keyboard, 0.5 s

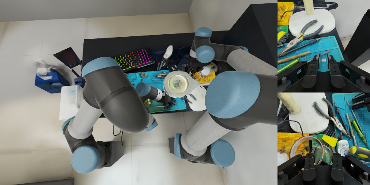R 326 826 409, 2 93 -36, -100 0 -4, 34. L 215 873 235, 73 68 -6, -9 0 -100, 17. Camera 898, -1 95 32, 100 2 0

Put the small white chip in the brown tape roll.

R> f1 x34 L> a1 r4 w1 x17
